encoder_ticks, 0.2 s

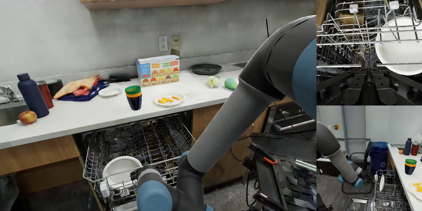R joints -168 -32 96 -185 -140 -128, 694 91 -129, 48 -68 -55, 82 57 1, 1. Camera 444 457 366, 39 -80 -45, -91 -41 -7
136,1679,3145,-54,454,596,1

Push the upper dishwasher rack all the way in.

120,1687,3129,-64,459,574,0
